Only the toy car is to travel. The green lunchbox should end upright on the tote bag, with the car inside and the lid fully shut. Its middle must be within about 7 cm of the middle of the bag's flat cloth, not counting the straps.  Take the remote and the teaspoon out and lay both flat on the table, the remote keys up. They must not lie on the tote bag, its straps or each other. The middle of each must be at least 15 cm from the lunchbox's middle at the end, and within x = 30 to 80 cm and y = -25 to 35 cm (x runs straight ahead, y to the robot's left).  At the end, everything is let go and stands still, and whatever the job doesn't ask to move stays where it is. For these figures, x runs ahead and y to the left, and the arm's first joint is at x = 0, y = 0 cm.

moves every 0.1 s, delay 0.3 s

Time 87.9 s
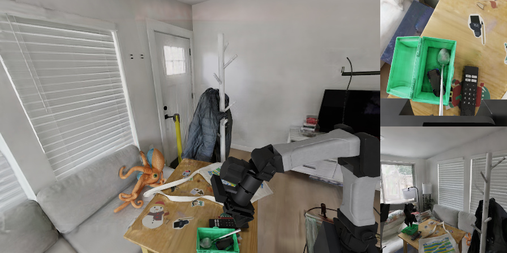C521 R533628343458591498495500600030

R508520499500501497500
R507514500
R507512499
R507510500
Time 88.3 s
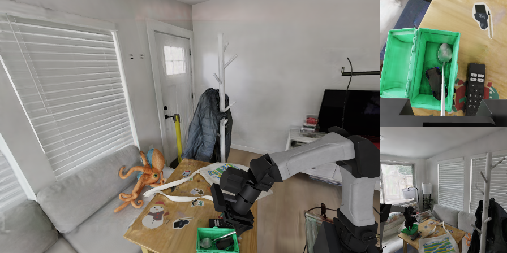C521 R534636342459591498496500600030

R507510500
R507510500
R507510500
R505507500
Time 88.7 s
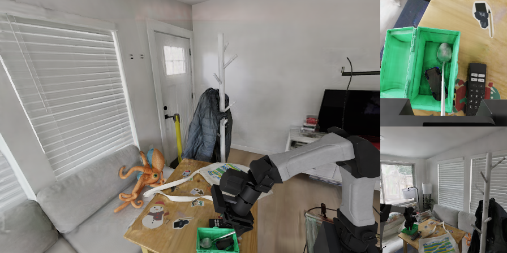C521 R534638342459591498497500600030

R502503500
hold
hold
hold
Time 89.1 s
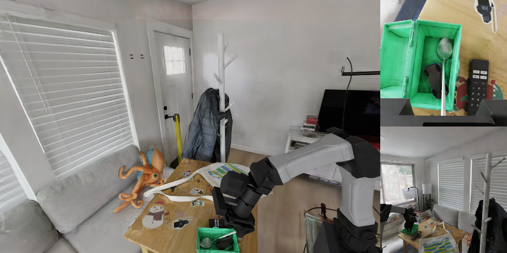C521 R535640342461592498497501600030

hold
hold
R500499500500500500470
R500499500500500500470
R500499500500500500485
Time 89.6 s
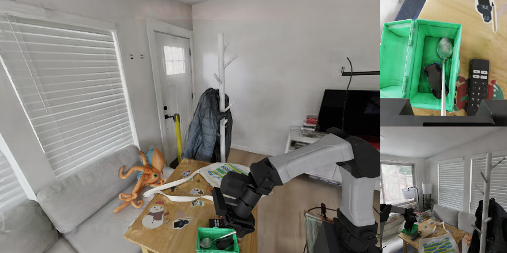C521 R535640342461592498497501600030

R500498500500500500494
R500492500500500503494
R500485500500500507494
R503476500500500516494
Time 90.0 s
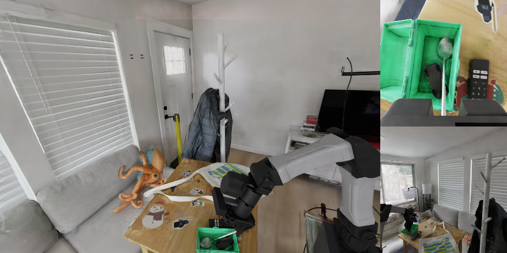C521 R535640342461592498497501600006

R506466500499499524494
R510459500499499529494
R511457500498499532494
R511468499498499525494
R511478499497499517494
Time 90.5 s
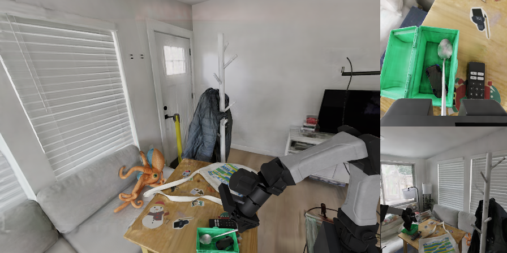C521 R536636342446584499497499600006

R507488500498499508494
R504491500498499504494
R501491501498499504494
R501490501498499504494
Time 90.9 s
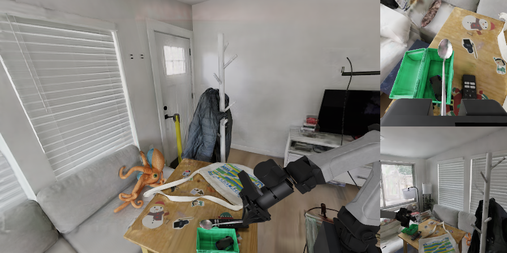C521 R539628342426567499497498600006

R501490501498499503494
R500489501498499503494
R500490500499499503494
R500493500
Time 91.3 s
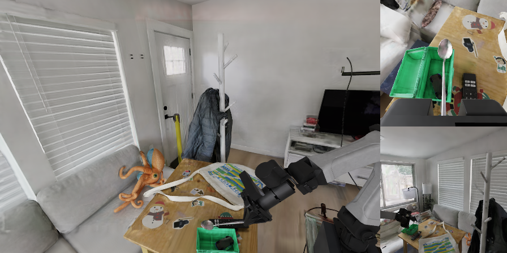C521 R539628342425567498497499600006

R500497499
hold
hold
hold
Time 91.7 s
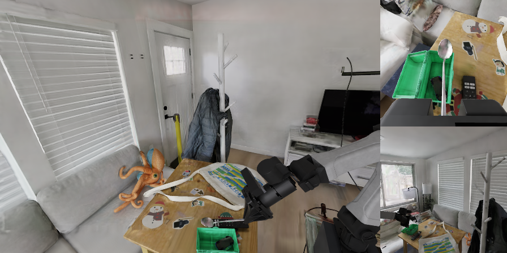C521 R539626342424565497496500600006

R492502514500501500494
R483503527500502500494
R472509542501503500494
R463512548501502500494
R462517548501501500494
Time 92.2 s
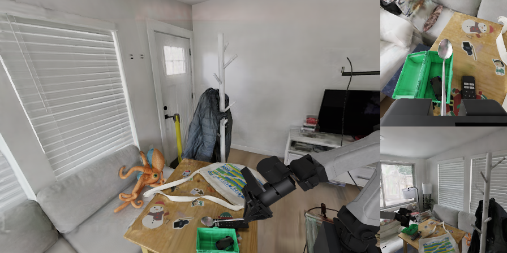C521 R539626344424565497497501600006

R463522546
R466527541501499501494
R468531538
R474534530501499500494
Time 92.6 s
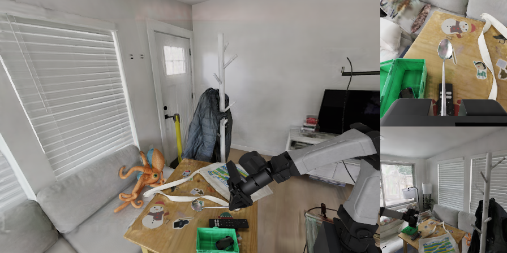C521 R530631361424565502504502600006

R478535524
R485533513
R489532507
R493525503
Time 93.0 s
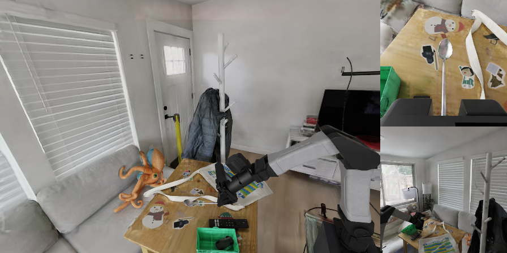C521 R521641373424565504506502600006

R498524500
R501521499
R503520499500499497494
R504519499500499496494
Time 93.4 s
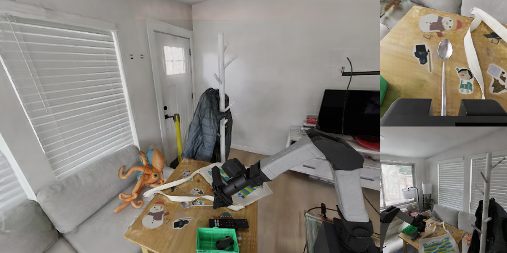C521 R517647376422563504506501600006

R504518498500499496494
R504518499500499496494
R504518499500499496494
R503516498500499497494
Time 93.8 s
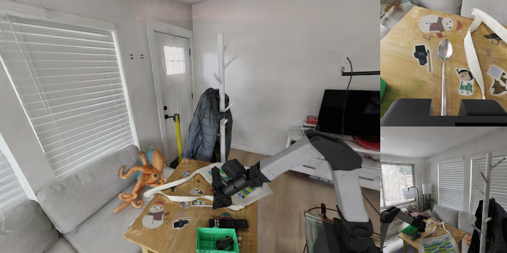C521 R517648376422562504505501600006

R502509499
R500503500
hold
hold
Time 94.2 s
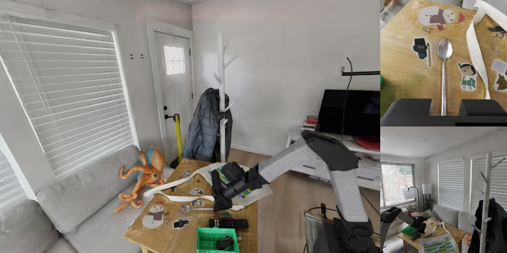C521 R518652376424565503505501600006

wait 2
R499499500500500500522
R499499500500500500522
R497481501501500504519
R494464502503500508500
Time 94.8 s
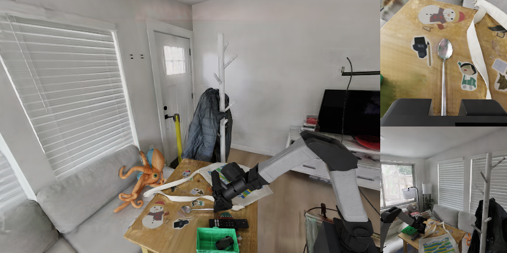C521 R518653376424564503504500600007

R493448502504500511500
R492434503506500514500
R494434502506500514500
R496443501505500512500
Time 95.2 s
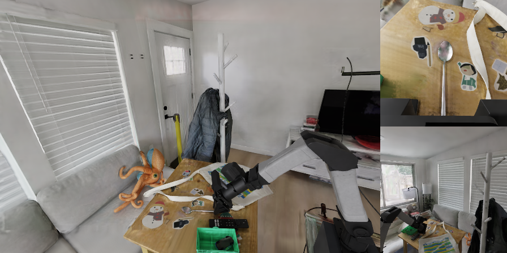C521 R518651376423564503504500600029

R499459480502501505500
R501468459499501498500
R503476435497503493500
R499477422496504493500
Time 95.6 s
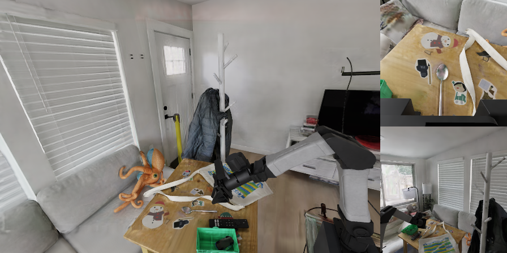C521 R516637377416555506505496600029

R496474438497507497500
R495472459498509500500
R495472484499510503500
R494472499500509505500
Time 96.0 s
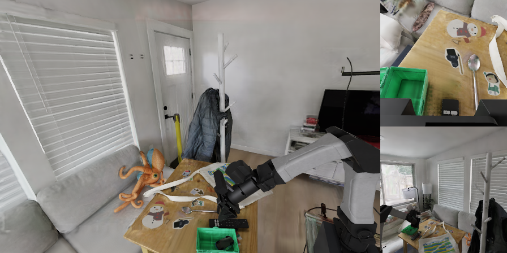C521 R519638353426567500499499600029

R494473504501507506500
R494474503501505506500
R495475502500504506500
R495474501500503506500
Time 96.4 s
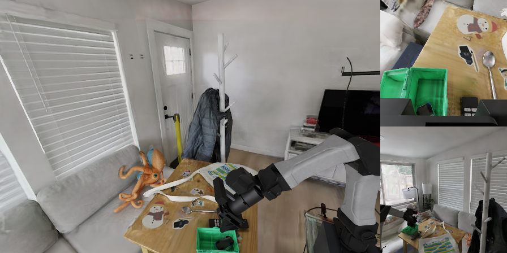C521 R519637346428570502503500600029

R495477500500502505500
R496484499500501504500
R499494498
R501502498
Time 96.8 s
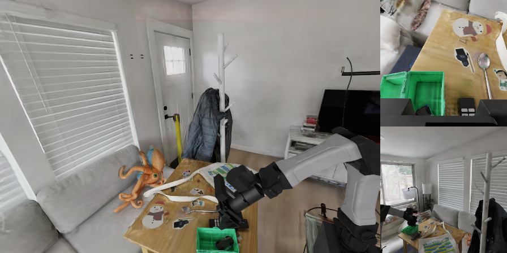C521 R519633347426567505507500600029

R501504499
R501504500
R501504500
R501504500
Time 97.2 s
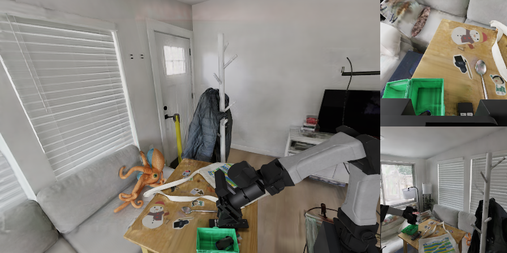C521 R518630347424565506508500600029

R501504500
R501504500
R501504500
R501504500
R501504499
R501504499
R501503500
R501503500
R501503500
R501503500
R501503500
R498511500
R495518500
R493528500
R495537500500499497500
R499537499500499497500
R501534499
R502525500
